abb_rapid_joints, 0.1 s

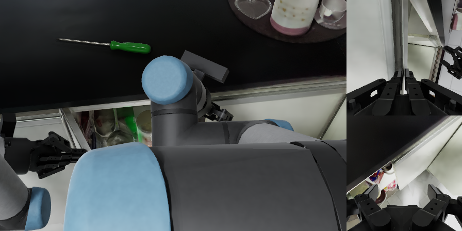R joints -195 -102 153 -167 -107 30, 358 -249 12, 33 -40 -85, -76 -65 1, 85. L joints -195 -59 147 -205 -149 -37, 349 44 -31, 1 -89 -46, 11 -46 88, 5. Camera -114 -32 696, 56 -17 -81, -29 -96 0
T_ROB_R: MoveAbsJ [-195.1,-102.3,152.6,-166.7,-107.4,30.0], vmax, fine, tool0;
T_ROB_R: g_MoveTo 84.9;
T_ROB_L: MoveAbsJ [-194.6,-59.3,146.9,-205.0,-148.8,-37.3], vmax, fine, tool0;
T_ROB_L: g_MoveTo 4.5;

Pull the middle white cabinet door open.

T_ROB_R: MoveAbsJ [-194.6,-97.4,154.6,-175.1,-108.5,30.0], vmax, fine, tool0;
T_ROB_L: MoveAbsJ [-192.2,-62.7,146.7,-193.7,-150.5,-27.0], vmax, fine, tool0;
T_ROB_L: g_MoveTo 0.0;
